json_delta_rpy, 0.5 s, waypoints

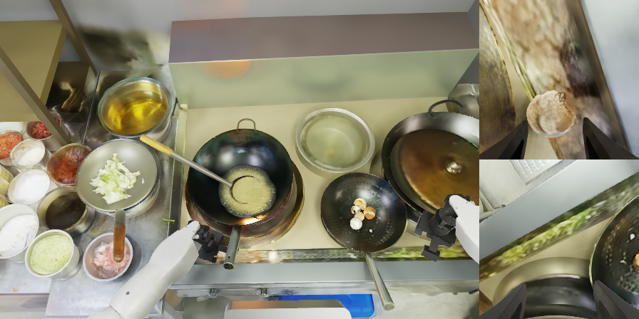R 454 -502 207, -5 -5 -100, 49 87 -7, 57. L 468 173 15, -2 -20 -98, -93 36 -6, 49. Camera 73 54 1372, 50 2 -87, 0 -100 -2

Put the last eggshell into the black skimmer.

{"right": {"position": {"x": 0.1, "y": -0.1, "z": 0.2}}, "left": {"position": {"x": -3.2, "y": -14.4, "z": -0.5}, "rotation": {"roll": 0.0, "pitch": -0.1, "yaw": 0.3}, "grip": 0.53}}
